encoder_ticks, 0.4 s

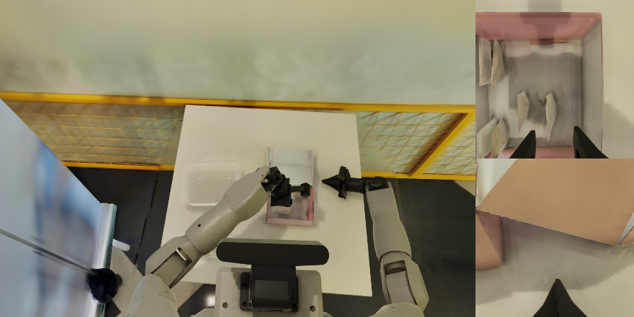R joints -20 -30 19 53 -12 14 70, 623 -277 34, 28 87 -42, 95 -31 0, 0. L joints 27 14 -48 -92 -39 45 83, 495 -110 132, -5 -38 -92, -100 6 3, 28. Camera 10 39 1391, 46 3 -89, 3 -100 -2
1819,1702,2268,2649,1909,2211,2842,0,2358,2211,1505,1006,1602,2559,2995,28

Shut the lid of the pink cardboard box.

1815,1706,2269,2638,1909,2215,2843,0,2351,2212,1512,993,1586,2561,3007,28
